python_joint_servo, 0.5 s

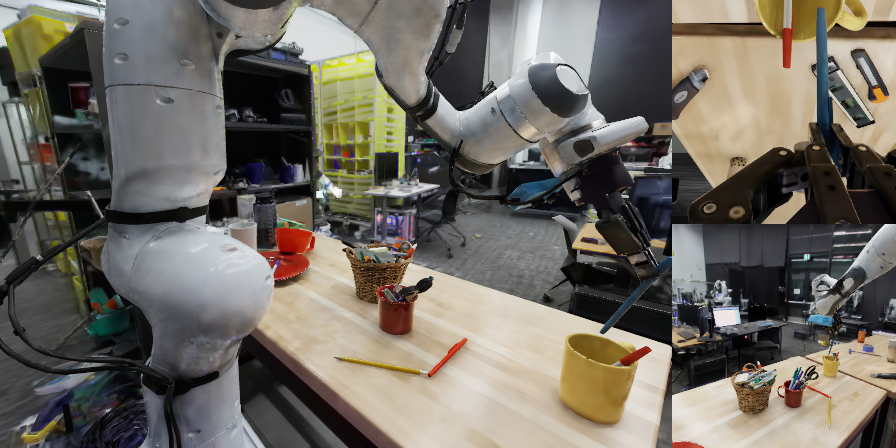R joints 12 2 -38 -117 -36 128 86, 504 -357 236, -4 -55 -84, 100 -4 -2, 8. Camera -101 -386 409, 65 72 -24, 75 -67 0
arm.servo_j([0.203, 0.033, -0.668, -2.042, -0.631, 2.231, 1.496])
arm.gripper.move(0.008)

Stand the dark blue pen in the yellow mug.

arm.servo_j([0.217, 0.095, -0.638, -2.218, -0.914, 2.394, 1.853])
arm.gripper.move(0.000)
